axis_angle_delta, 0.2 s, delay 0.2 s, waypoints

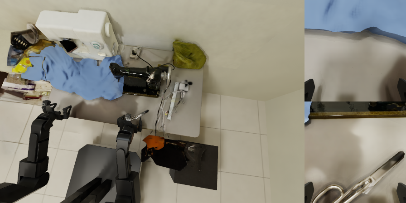R 439 -235 42, 78 -1 -63, -1 -100 1, 99. L 447 219 42, 79 -3 -62, -2 -100 3, 100. Camera 328 -378 891, 27 4 -96, 15 -99 0

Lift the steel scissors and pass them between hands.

right position: 0.2 -0.2 -0.2; rotation: 0.12 0.16 -0.98 12.2; gripper: 8.3
left position: 0.0 0.0 0.0; gripper: 9.9
